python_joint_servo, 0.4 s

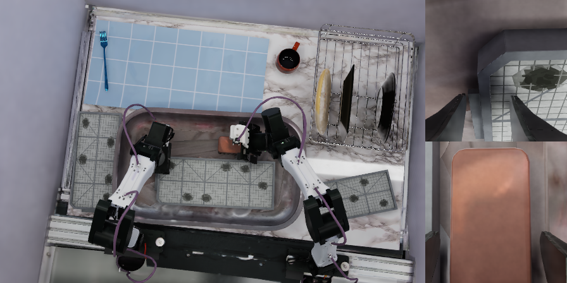R joints 28 117 78 -22 -48 -53, 346 2 47, -7 81 -58, 100 6 -3, 71. L joints -12 94 54 -47 1 -15, 239 248 27, 6 -1 -100, 7 -100 2, 33. Camera 148 55 1505, 14 2 -99, 13 -99 0
right.servo_j([0.483, 2.049, 1.354, -0.376, -0.839, -0.918])
right.gripper.move(0.071)
left.servo_j([-0.217, 1.634, 0.947, -0.815, 0.014, -0.265])
left.gripper.move(0.033)

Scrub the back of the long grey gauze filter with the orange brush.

right.servo_j([0.484, 2.056, 1.355, -0.369, -0.827, -0.915])
right.gripper.move(0.072)
left.servo_j([-0.216, 1.641, 0.911, -0.766, 0.006, -0.268])
left.gripper.move(0.034)
